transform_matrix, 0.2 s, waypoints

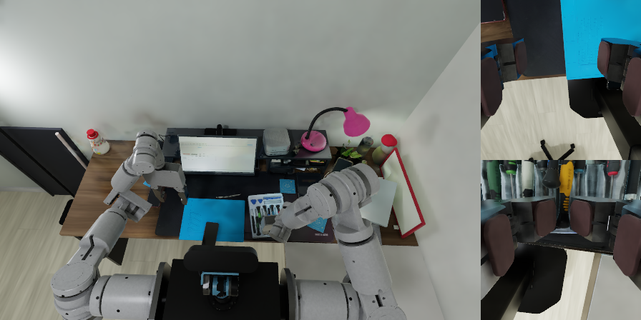R 372 -199 17, 17 3 -98, 10 -100 -1, 18. L 440 272 207, 0 0 -100, -13 -99 0, 92. Camera -104 -39 1334, 57 1 -82, 3 -100 1
right matrix: 0.981 0.097 0.170 0.372 0.093 -0.995 0.031 -0.199 0.172 -0.015 -0.985 0.017; gripper: 0.018
left matrix: 0.992 -0.129 -0.003 0.440 -0.129 -0.992 0.003 0.272 -0.004 -0.003 -1.000 0.207; gripper: 0.092

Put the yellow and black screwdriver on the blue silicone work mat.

right matrix: 0.981 0.097 0.170 0.372 0.093 -0.995 0.032 -0.199 0.172 -0.016 -0.985 0.017
left matrix: 0.992 -0.128 -0.004 0.440 -0.128 -0.992 0.004 0.272 -0.005 -0.003 -1.000 0.207; gripper: 0.095
